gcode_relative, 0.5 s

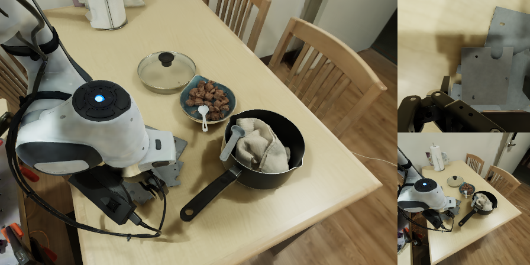R 377 -92 16, 6 11 -99, -51 86 7, 87. Camera 372 -392 586, 27 55 -79, 92 -40 4

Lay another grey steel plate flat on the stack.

G91 G1 X-0.4 Y0.6 Z0.1 A0.0 B0.0 C-0.1 S87.8
